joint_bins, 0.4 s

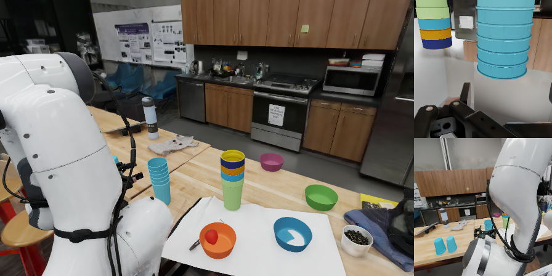R joints 90 16 -10 -141 -73 79 157, 290 -317 196, -48 -87 9, 88 -48 0, 88. Camera -299 156 653, 47 -77 -43, -86 -51 -4

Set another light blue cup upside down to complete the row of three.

116 121 116 119 106 139 128 255
